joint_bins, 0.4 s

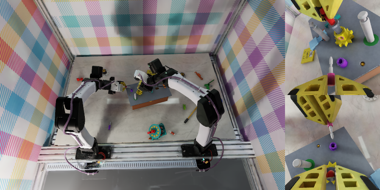R joints 36 105 87 -35 -28 -32, 342 32 175, 16 68 -71, 97 -23 0, 9. L joints -6 97 63 -26 57 92, 359 126 152, 18 -87 -47, -84 11 -53, 8. Camera -162 21 959, 49 -1 -87, -2 -100 -1

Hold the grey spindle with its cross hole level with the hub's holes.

128 128 128 128 128 128 0 123 129 122 142 126 120 0
